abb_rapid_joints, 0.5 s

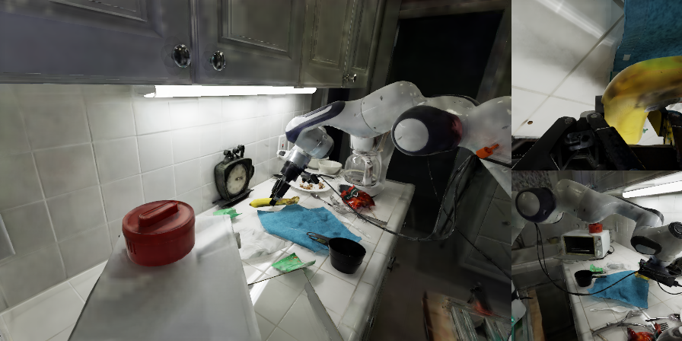R joints -25 45 -13 -76 50 112 -83, 683 -296 45, 33 49 -80, -50 82 29, 43. Camera 379 532 489, 39 -86 -34, -90 -43 4
MoveAbsJ [-24.8,45.1,-13.1,-76.4,49.9,111.8,-83.1], vmax, fine, tool0;
g_MoveTo 42.6;

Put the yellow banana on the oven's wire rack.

MoveAbsJ [-24.8,44.9,-13.1,-75.8,48.8,110.7,-81.3], vmax, fine, tool0;
g_MoveTo 42.3;
